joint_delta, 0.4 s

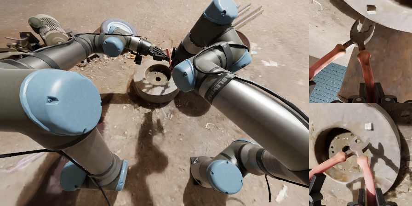R joints -57 -82 -109 -58 98 111, 482 -112 303, 22 28 -93, -94 -18 -28, 16. L joints -92 -113 -90 -85 23 269, 577 -94 283, -14 -91 -39, 95 -2 -31, 14. Camera 70 -37 747, 43 3 -90, 1 -100 -2

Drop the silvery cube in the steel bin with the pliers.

R502499493509498507501 L502496500488502518486
